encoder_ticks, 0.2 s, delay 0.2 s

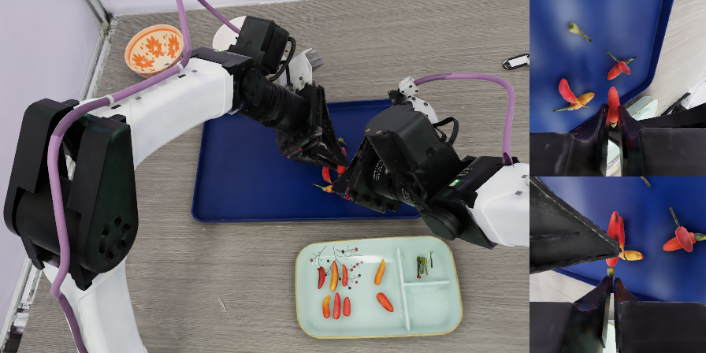R joints 45 106 58 7 1 57, 315 50 58, 54 53 -65, -2 -77 -64, 4. L joints -19 119 83 -35 35 -29, 360 59 60, 7 -63 -77, 3 -77 64, 10. Camera 0 0 704, 44 22 -87, 10 -97 -20
2555,3257,2709,2129,2055,2702,4,1827,3397,2997,1651,2445,1714,10

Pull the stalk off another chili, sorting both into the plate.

2554,3109,2613,2041,2052,2686,0,1784,3276,2883,1669,2383,1685,8
